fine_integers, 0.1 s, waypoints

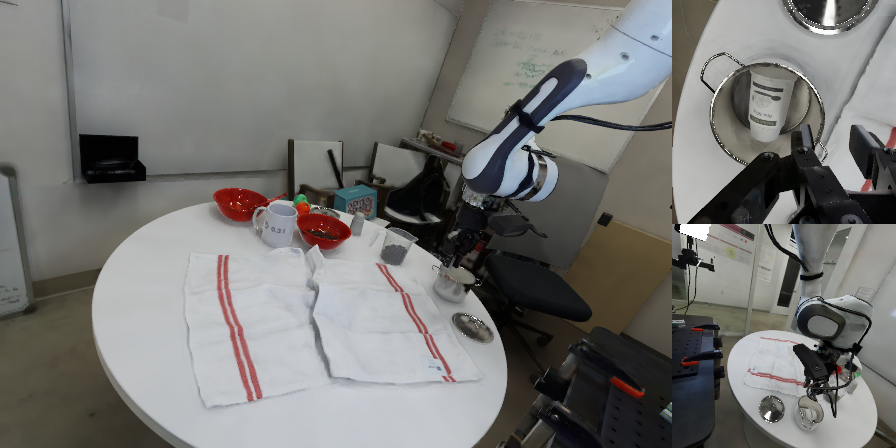R 493 -290 103, 0 1 -100, 18 98 1, 30. Camera 256 511 473, 56 -72 -41, -69 -68 25
49257,-28988,10346,-2805,-31231,-187,2978

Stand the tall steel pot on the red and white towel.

49368,-29236,10413,-2830,-31244,75,2952
